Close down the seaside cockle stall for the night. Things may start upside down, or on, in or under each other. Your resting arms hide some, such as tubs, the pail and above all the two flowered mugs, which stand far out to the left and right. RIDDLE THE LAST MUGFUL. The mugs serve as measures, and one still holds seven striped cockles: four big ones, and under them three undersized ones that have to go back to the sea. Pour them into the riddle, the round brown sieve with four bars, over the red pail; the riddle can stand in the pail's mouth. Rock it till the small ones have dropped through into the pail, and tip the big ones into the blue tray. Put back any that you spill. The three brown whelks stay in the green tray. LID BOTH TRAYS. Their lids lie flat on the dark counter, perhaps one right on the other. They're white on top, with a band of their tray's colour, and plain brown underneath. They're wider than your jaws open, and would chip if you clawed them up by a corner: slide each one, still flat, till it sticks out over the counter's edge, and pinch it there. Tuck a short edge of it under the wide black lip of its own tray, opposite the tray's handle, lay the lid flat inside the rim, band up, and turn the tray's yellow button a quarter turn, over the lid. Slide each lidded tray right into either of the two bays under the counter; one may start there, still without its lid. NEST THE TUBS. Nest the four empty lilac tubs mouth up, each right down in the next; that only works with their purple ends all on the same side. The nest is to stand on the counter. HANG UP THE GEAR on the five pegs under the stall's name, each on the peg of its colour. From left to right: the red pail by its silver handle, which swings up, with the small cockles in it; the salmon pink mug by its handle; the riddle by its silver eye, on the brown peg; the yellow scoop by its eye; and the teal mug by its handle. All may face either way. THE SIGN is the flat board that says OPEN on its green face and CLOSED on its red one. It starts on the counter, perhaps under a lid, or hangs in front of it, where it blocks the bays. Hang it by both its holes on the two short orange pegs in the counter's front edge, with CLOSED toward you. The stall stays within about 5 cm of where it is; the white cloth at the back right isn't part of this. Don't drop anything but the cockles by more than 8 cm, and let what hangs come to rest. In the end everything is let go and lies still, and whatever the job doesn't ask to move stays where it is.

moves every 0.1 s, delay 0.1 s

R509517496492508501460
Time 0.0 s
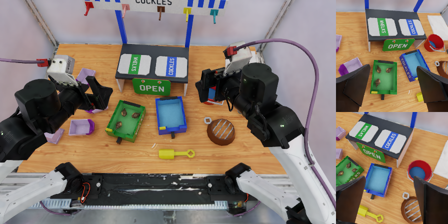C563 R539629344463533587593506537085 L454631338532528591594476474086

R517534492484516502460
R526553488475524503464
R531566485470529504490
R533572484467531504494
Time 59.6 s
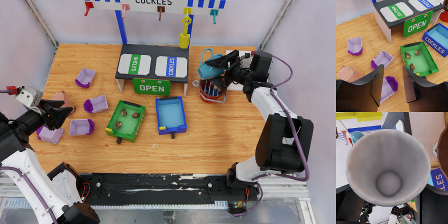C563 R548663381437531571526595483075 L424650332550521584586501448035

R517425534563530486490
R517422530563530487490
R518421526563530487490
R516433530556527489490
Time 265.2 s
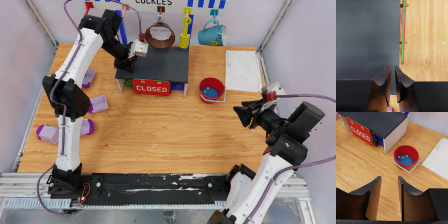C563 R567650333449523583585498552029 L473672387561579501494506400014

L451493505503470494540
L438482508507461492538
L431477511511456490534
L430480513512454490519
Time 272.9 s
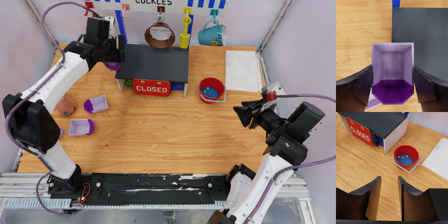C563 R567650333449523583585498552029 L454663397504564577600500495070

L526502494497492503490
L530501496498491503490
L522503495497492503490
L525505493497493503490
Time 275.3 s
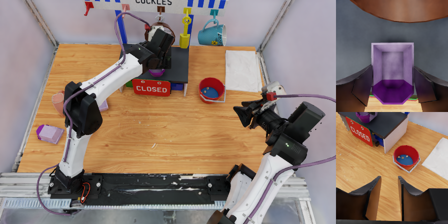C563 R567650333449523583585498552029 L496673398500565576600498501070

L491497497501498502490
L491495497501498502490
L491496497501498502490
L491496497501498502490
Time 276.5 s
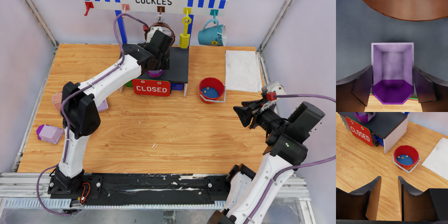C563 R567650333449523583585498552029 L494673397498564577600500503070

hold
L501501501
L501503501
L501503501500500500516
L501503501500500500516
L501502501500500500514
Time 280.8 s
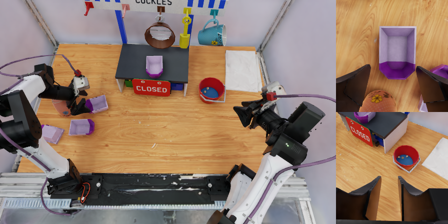C563 R567650333449523583585498552029 L421700362568568527535503406084

L504497497499501497500
L502498498
hold
hold
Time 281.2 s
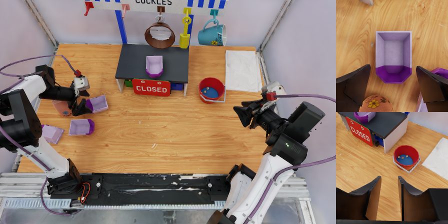C563 R567650333449523583585498552029 L423700361571565526534500406084

L498500502
L498500502
L498500502
L498499502
L498499502
L498499502
L498499502
L499499502
L499500502
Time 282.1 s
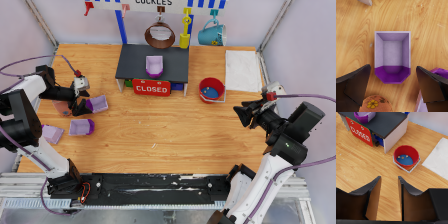C563 R567650333449523583585498552029 L423700361572565526534500406084

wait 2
L503505506501499501500
L508510511503498501500
L513515512
L516519508500498501500
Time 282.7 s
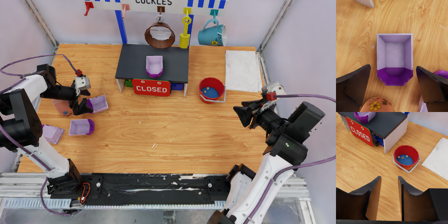C563 R567650333449523583585498552029 L425700363571565526533502406084

L514520501497498500500
L511518497496499500500
L505516497497499501500
L501513496497498501500
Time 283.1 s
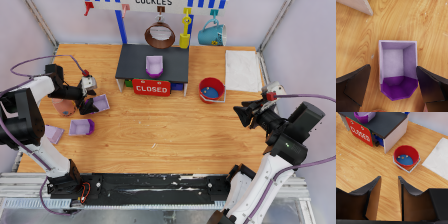C563 R567650333449523583585498552029 L430703365572565526532502405084

L500510496498498501500
L500508495498498501500
L500508494497498500500
L500507494497498500500
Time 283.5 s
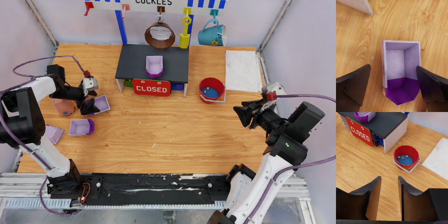C563 R567650333449523583585498552029 L430704365572565526532502405084

L500506495498499500472
L500503497499499500472
L500501499500499500479
hold
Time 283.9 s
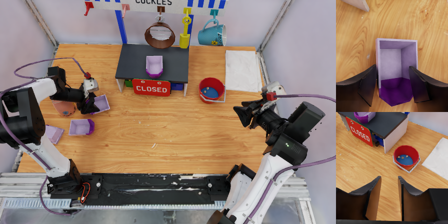C563 R567650333449523583585498552029 L430706364571565525534500406057

hold
L500498500
L500498501
L500485496498500500500
L501473493495499499500
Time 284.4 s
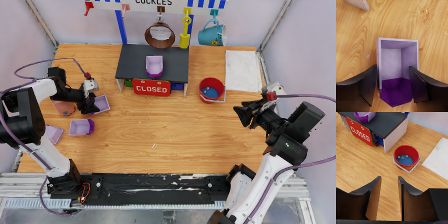C563 R567650333449523583585498552029 L430706364571565526534499406057

L504454501496493500500
L507437511499487501500
L521430518502478502500
L533431521503470501500
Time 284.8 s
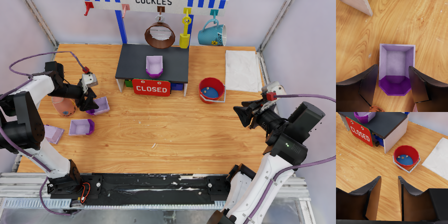C563 R567650333449523583585498552029 L431697364569567528540497408057

L542438518501466501500
L543445517500462500500
L539452515498460499500
L536452517499459500500
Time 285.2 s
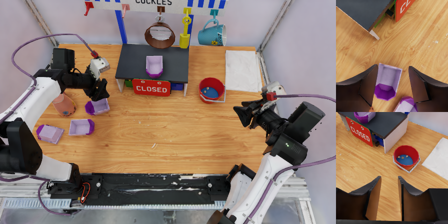C563 R567650333449523583585498552029 L447679366559568543560499420057

L535446521502458500500
L535438525506458501500
L536441527506457500500
L536450529504456501500
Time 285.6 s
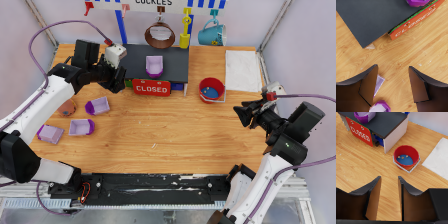C563 R567650333449523583585498552029 L463665368542569559581500441057

L536469536502455501500
L536482540501455502500
L534494546501458502500
L533500551502460502500
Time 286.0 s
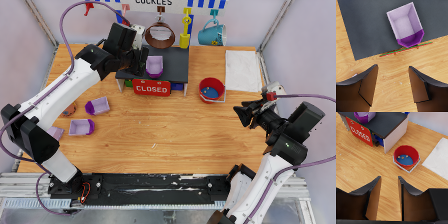C563 R567650333449523583585498552029 L481655378521569570596501471057

L528505550504468500500
L525509547505475498500
L508514533504484499500
L498512525504490500500
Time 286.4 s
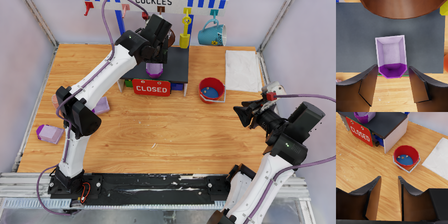C563 R567650333449523583585498552029 L495659393504568573600499496057

L491506513503494501500
L491497512505495501500
L492493513506495500500
L493491513506495500500
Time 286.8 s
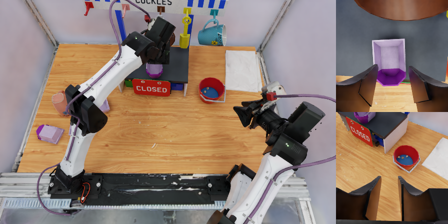C563 R567650333449523583585498552029 L495663394501569572600500499057

L493490512506495500500
L492490512506496500500
L494491511505496499500
L496492509504497499500
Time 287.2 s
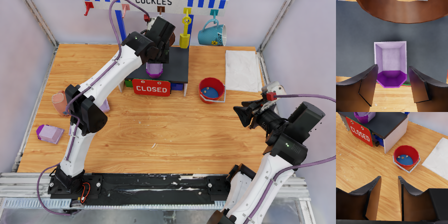C563 R567650333449523583585498552029 L494663396499568574600501501057

L498495504503499500500
L500496501
L502497500
L501499498
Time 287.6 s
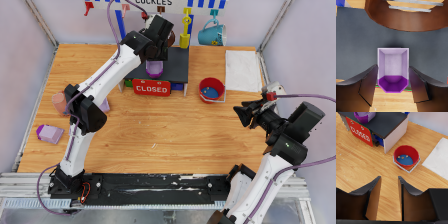C563 R567650333449523583585498552029 L493661398497565576600500504057

L501500497
L500501496
L500500496
L500500497
L501495498
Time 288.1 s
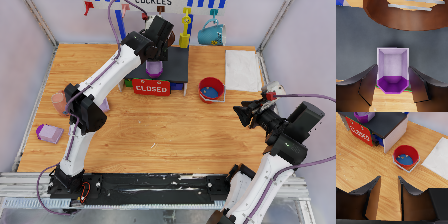C563 R567650333449523583585498552029 L493663398497566575600501504057

L501494498
L501494498
L500494499
L500494499
L500495499
L500496499
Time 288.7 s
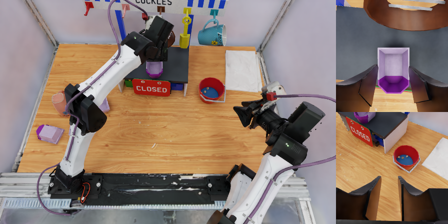C563 R567650333449523583585498552029 L493662398497565576600501503057

L500497499
L500498499
hold
hold
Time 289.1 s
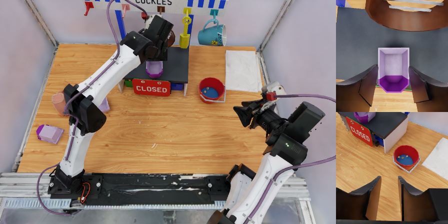C563 R567650333449523583585498552029 L493661398497565576600501503057

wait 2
L505492492500505497500
L509483483501511495500
L491489478500523494481
L474497479500533494481
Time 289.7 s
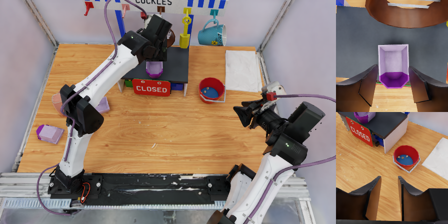C563 R567650333449523583585498552029 L493659395502566575600499498054

L457512479498538494486
L447518487497539494500
L447527487496540495500
L452535481495542496500
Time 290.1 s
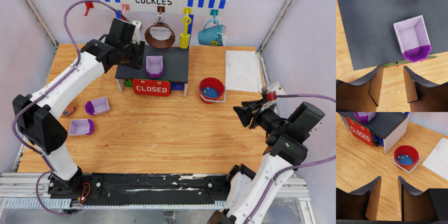C563 R567650333449523583585498552029 L474660385525569567595494471038

L455540477494543496500
L454540474494542495500
L452541473494541495500
L451544468493540495500
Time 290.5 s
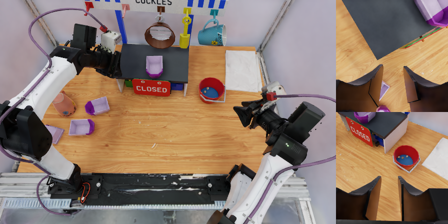C563 R567650333449523583585498552029 L455669380546572552581489443038

L452547465491539495500
L453552464489539494500
L453558467487537494500
L452554472488535492500
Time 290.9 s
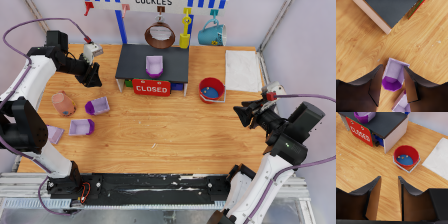C563 R567650333449523583585498552029 L435678374558575532561486422038

L460549480492529492500
L469547487494524492500
L493543488494515492500
L511538489493509492500
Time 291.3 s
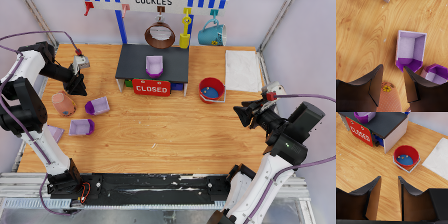C563 R567650333449523583585498552029 L419692371564576514540482410038

L516527490493504492500
L515521490493501493500
L513518491493501493500
L511517490493500492500
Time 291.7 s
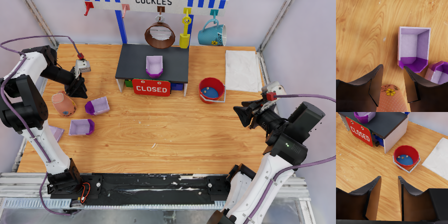C563 R567650333449523583585498552029 L419695371564576511536483408038

L511516490492500492500
L511516489492500492500
L510515490492500493500
L507511491494500495500
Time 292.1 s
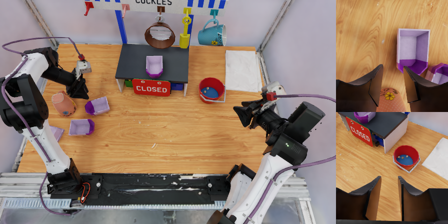C563 R567650333449523583585498552029 L420698370567574509535479409038

L504504495497500497500
L502499497
L501498498
L500498499
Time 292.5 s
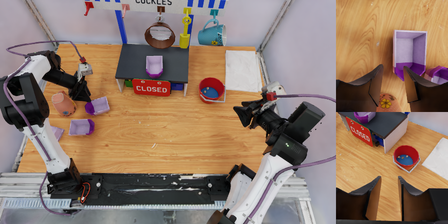C563 R567650333449523583585498552029 L422700369570571506534475409038

hold
hold
hold
hold
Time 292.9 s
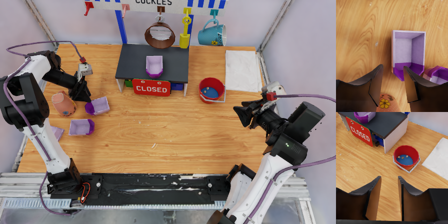C563 R567650333449523583585498552029 L422700369570571506534474410038

hold
L504504502
L508509503
L510512504
L510513505502499501500
L506509507502498501500
L504508506502497501486
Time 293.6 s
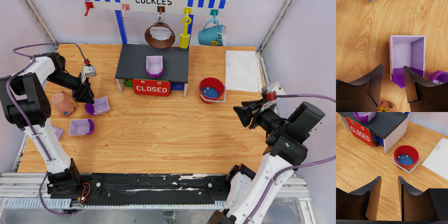C563 R567650333449523583585498552029 L426703368570571504532474409038

L504506506502498501486
L505507504501498501490
L506506503
L505506503500498501500
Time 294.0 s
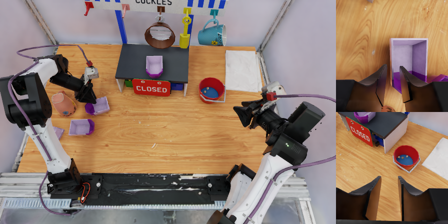C563 R567650333449523583585498552029 L427705368570571504532474409025

L503504503
L501501504
L500501504
L499501504
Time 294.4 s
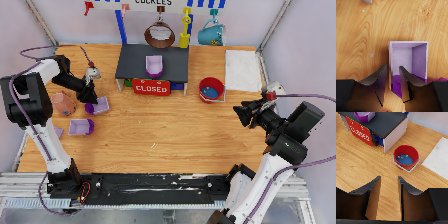C563 R567650333449523583585498552029 L428706368570572504532474409025

L499501503
L499501503
L499500503
L499500502
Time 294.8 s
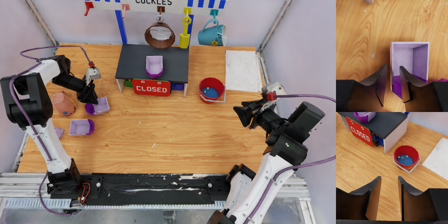C563 R567650333449523583585498552029 L428706369570572505533474409025

hold
hold
hold
hold
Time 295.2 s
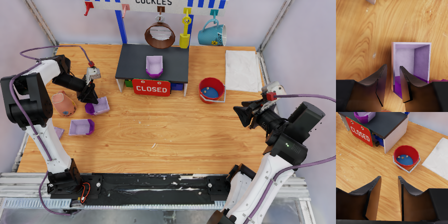C563 R567650333449523583585498552029 L428706369569572506534474410025

L500499500501501500475
L500499500501501500475
L500499500500501500485
L500499500500500500495
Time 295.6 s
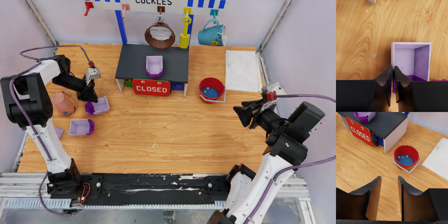C563 R567650333449523583585498552029 L428706369569572506534474410005

L500499500500500500495
L500499500500500500495
L501485495498500500495
L502470491495499499495
L504451495496494499495
L506434504498490500495
L516425511501480501495
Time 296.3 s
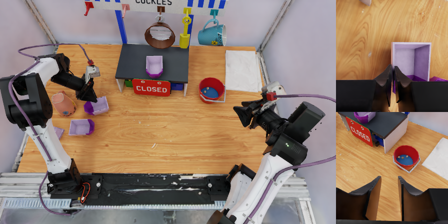C563 R567650333449523583585498552029 L429701368570572504535471411006

L526424513501472501495
L534429511499465500495
L536434514499461500495
L538444520499456499495
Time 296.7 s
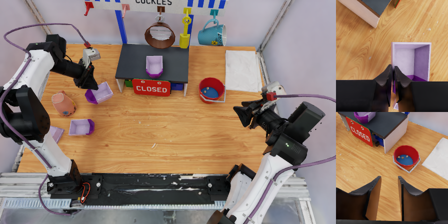C563 R567650333449523583585498552029 L437677370566572521553475419006

L539452527499452499495
L544462535500450498495
L546467541501449498495
L546472547503449498495
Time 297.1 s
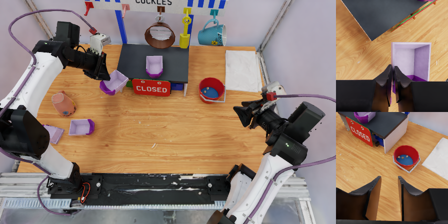C563 R567650333449523583585498552029 L453665372553575540578474444006

L546472553505449499495
L547478557506451499495
L548486556504452499495
L545493553505460498495
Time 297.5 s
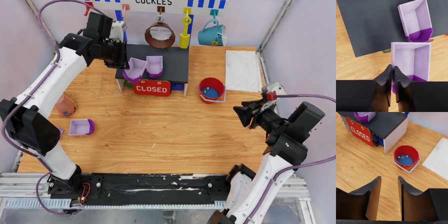C563 R567650333449523583585498552029 L471658382534575557594476476006

L540496549506467497495
L522506539505478497495
L508513530504486498495
L497511522504490499495
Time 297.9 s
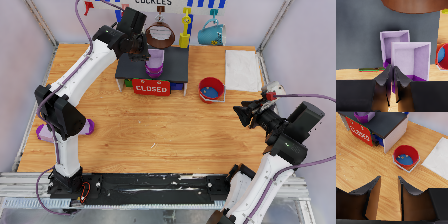C563 R567650333449523583585498552029 L487659391522574563597475496005

L495504520505492499495
L496500520506493499495
L497498520506494499495
L497498520506494499495
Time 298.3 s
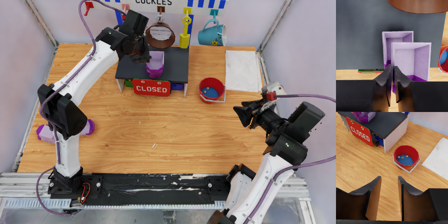C563 R567650333449523583585498552029 L487661391520575563597475499005

L497498520506494499495
L497498518506495499495
L498498514504496499495
L499497509503498499495
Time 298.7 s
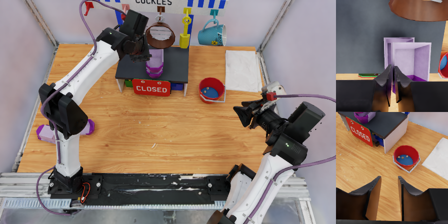C563 R567650333449523583585498552029 L486662395518573566597475502006

L500498504
L501498501
L501497499
L501498499
